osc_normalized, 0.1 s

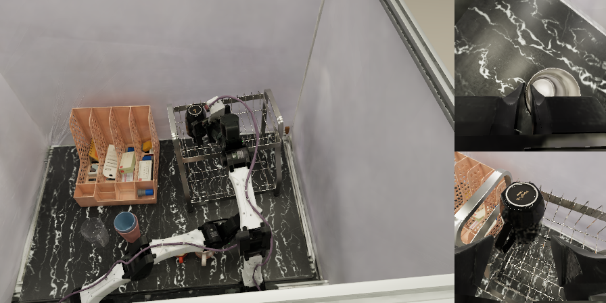R 490 -176 428, 85 48 -22, 50 -87 2, 89. L 238 -324 79, 48 -67 -57, -79 -61 7, 6. Camera -320 -183 1419, 57 -5 -82, -8 -100 0

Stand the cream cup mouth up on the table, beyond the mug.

[0.000, 0.000, 0.000, 0.000, 0.000, 0.000, -1.00, 0.003, -0.004, 0.004, -0.007, 0.000, -0.002, 0.23]
